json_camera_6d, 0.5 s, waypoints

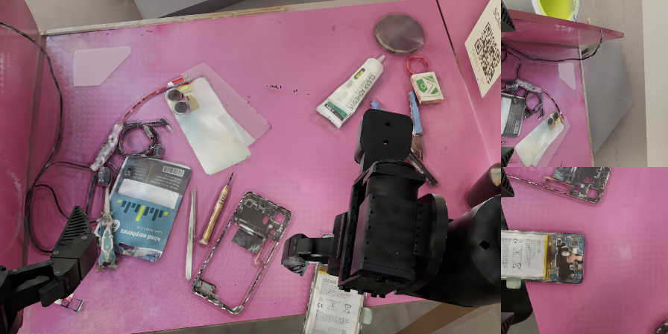R 118 133 690, -1 36 93, 98 18 -6, 108. L -218 37 549, 3 -49 87, 100 4 -1, 108. Camera 773, 0 -42 -91
{"right": {"position": [0.118, 0.133, 0.690], "rotation": [0.188, -0.917, 0.351, 0.982, 0.180, -0.058], "gripper": 0.108}, "left": {"position": [-0.218, 0.037, 0.549], "rotation": [0.033, -0.870, -0.493, 0.999, 0.042, -0.007], "gripper": 0.108}}

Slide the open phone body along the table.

{"right": {"position": [0.112, 0.162, 0.699], "rotation": [0.255, -0.879, 0.402, 0.967, 0.232, -0.106], "gripper": 0.108}, "left": {"position": [-0.218, 0.037, 0.549], "rotation": [0.033, -0.870, -0.493, 0.999, 0.042, -0.007], "gripper": 0.108}}
